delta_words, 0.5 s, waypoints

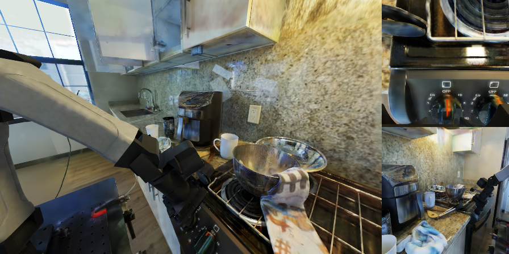R -26 363 247, 39 87 31, 61 1 -79, 48. Camera 385, 0 33 94, 100 0 0

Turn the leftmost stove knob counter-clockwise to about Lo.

R right 3 down 1 near 1 tipaway 0 close 48
